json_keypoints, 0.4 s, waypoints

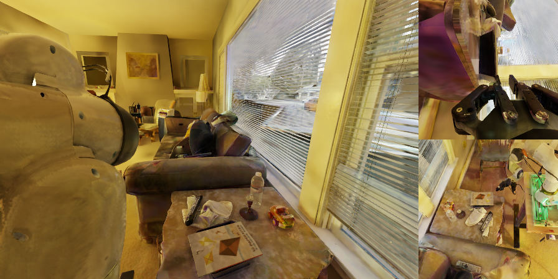R 383 -179 64, 75 66 -2, 2 0 100, 24. Camera 357 -489 587, 24 93 -28, 97 -25 2
{"arm": {"points": [292.8, -258.0, 66.1, 382.7, -179.3, 41.4, 383.8, -179.2, 85.8]}}

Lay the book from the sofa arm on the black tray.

{"arm": {"points": [277.4, -268.6, 110.9, 368.6, -190.6, 89.0, 368.7, -190.8, 132.6]}}
